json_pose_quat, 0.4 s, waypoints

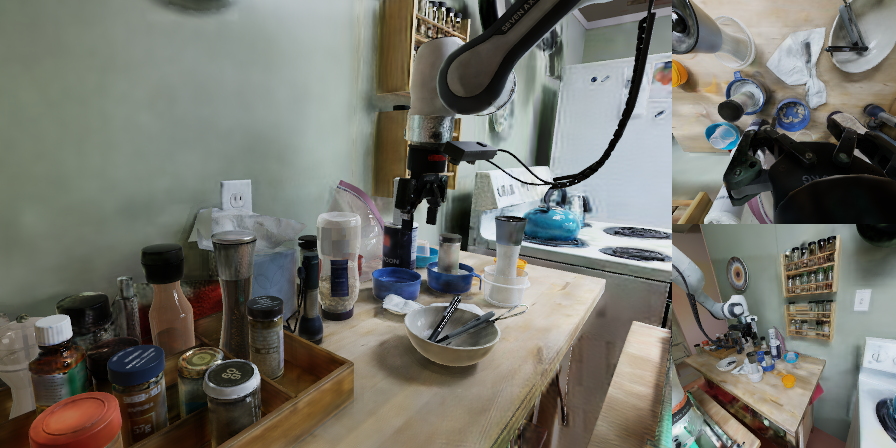R 483 81 163, 8 -2 -100, 0 100 -2, 84. Camera 94 733 317, 68 -71 -19, -72 -69 1
{"arm": {"position": [0.483, 0.081, 0.163], "rotation": [0.039, 0.000, 0.999, -0.008], "gripper": 0.084}}

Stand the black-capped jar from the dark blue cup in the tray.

{"arm": {"position": [0.486, -0.065, 0.147], "rotation": [0.001, -0.002, 1.000, 0.000]}}
